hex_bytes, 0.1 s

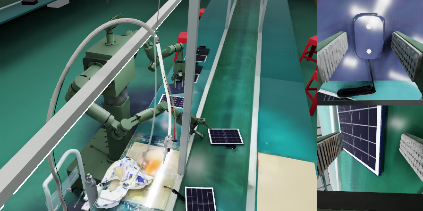R 308 1240 1508, 80 60 -2, -60 80 1, 71. L 164 1253 2117, 0 100 0, -99 0 -15, 57. Camera 1277, 0 56 83, 100 0 0

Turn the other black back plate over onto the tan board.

8147B57307DC8AD87C0048008008008008008004D2
